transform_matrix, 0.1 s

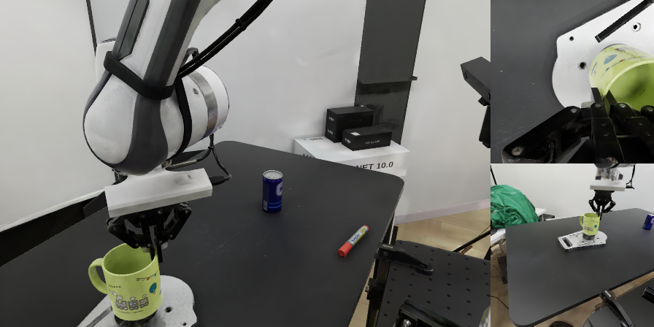R 510 -14 143, -1 -1 -100, 65 76 -1, 6. Camera 155 371 540, 40 -82 -42, -90 -44 0
matrix: -0.762 0.647 -0.010 0.510 0.647 0.762 -0.009 -0.014 0.001 -0.013 -1.000 0.143; gripper: 0.006

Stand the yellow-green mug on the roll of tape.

matrix: -0.754 0.657 -0.005 0.507 0.657 0.754 0.005 -0.010 0.007 0.000 -1.000 0.134; gripper: 0.000
